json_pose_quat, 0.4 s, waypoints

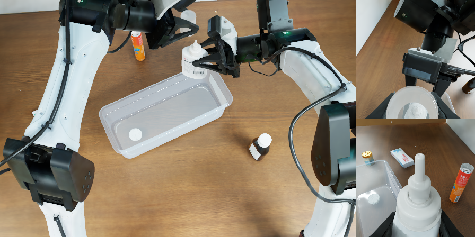R 448 -33 197, 10 94 -33, 99 -10 2, 35. L 452 -16 317, 17 -85 -49, -98 -21 2, 31. Camera 25 28 894, 37 -1 -93, -6 -100 -1
{"right": {"position": [0.448, -0.033, 0.197], "rotation": [0.382, -0.603, -0.551, -0.432], "gripper": 0.035}, "left": {"position": [0.452, -0.016, 0.317], "rotation": [0.323, 0.674, -0.541, 0.386], "gripper": 0.031}}

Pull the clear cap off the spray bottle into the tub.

{"right": {"rotation": [0.384, -0.603, -0.550, -0.432], "gripper": 0.021}, "left": {"position": [0.452, -0.017, 0.320], "rotation": [0.323, 0.669, -0.542, 0.392], "gripper": 0.018}}
